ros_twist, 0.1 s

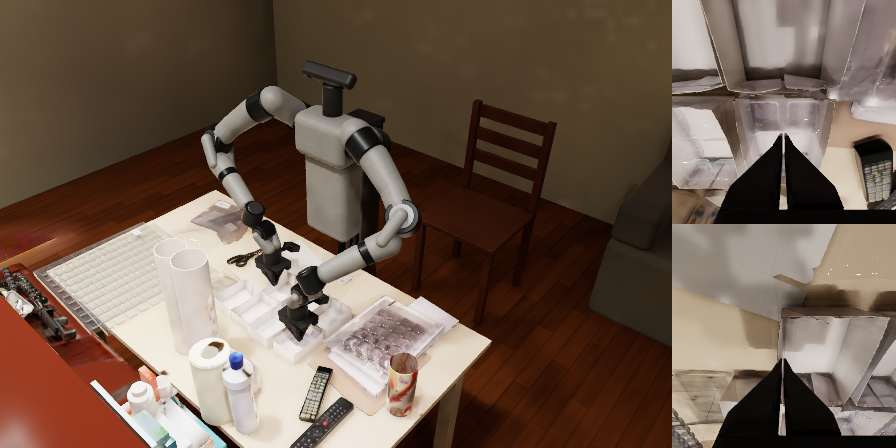R 263 -42 37, 0 0 -100, -6 100 0, 2. L 381 184 34, -1 1 -100, 0 100 1, 2. Base. Camera 1222 1062 1254, -62 -55 -56, -66 75 0

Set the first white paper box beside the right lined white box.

right_twist: {linear: {x: 0.004, y: -0.004, z: -0.011}, angular: {x: 0.00, y: 0.00, z: -0.03}}
right_gripper: {position: 0.022}
left_twist: {linear: {x: 0.000, y: 0.000, z: 0.000}, angular: {x: 0.00, y: 0.00, z: 0.00}}
left_gripper: {position: 0.022}
cmd_vel: {linear: {x: 0.000, y: 0.000}, angular: {z: 0.00}}
